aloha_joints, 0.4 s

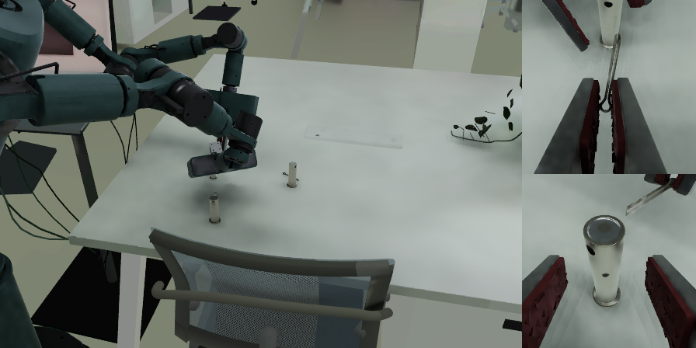R joints 12 115 89 29 -109 -46 60, 440 121 37, 0 82 -58, 100 0 0, 40. L joints -161 -101 114 -62 -39 107 92, 476 172 64, -29 -40 -87, -80 60 0, 5. Camera 181 -1015 754, 27 80 -54, 95 -32 0
[-2.811, -1.756, 1.982, -1.074, -0.683, 1.875, 1.607, 0.06, 0.215, 2.009, 1.562, 0.512, -1.902, -0.798, 1.054, 0.46]

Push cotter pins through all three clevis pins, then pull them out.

[-2.770, -1.769, 2.003, -0.982, -0.648, 1.802, 1.740, 0.04, 0.361, 1.893, 1.578, 0.680, -1.896, -0.936, 0.951, 0.49]
